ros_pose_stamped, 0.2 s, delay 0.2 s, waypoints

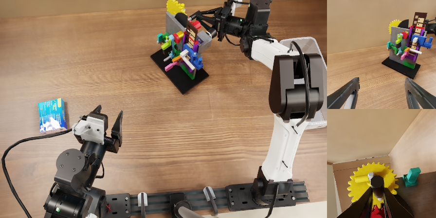R 550 -113 189, 49 86 -13, -17 -5 -98, 15. L 217 170 243, 93 -34 -14, -34 -94 0, 57. Camera -41 47 891, 37 -2 -93, -8 -100 -1
right_pose: {position: {x: 0.5500, y: -0.1130, z: 0.1890}, orientation: {x: -0.713, y: 0.235, z: -0.130, w: 0.648}}
right_gripper: {position: 0.0146}
left_pose: {position: {x: 0.2166, y: 0.1705, z: 0.2432}, orientation: {x: 0.743, y: -0.129, z: 0.647, w: 0.114}}
left_gripper: {position: 0.0567}

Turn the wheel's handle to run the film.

right_pose: {position: {x: 0.5481, y: -0.1135, z: 0.1886}, orientation: {x: -0.712, y: 0.242, z: -0.139, w: 0.644}}
right_gripper: {position: 0.0113}
left_pose: {position: {x: 0.2159, y: 0.1706, z: 0.2438}, orientation: {x: 0.743, y: -0.133, z: 0.646, w: 0.117}}
left_gripper: {position: 0.0575}
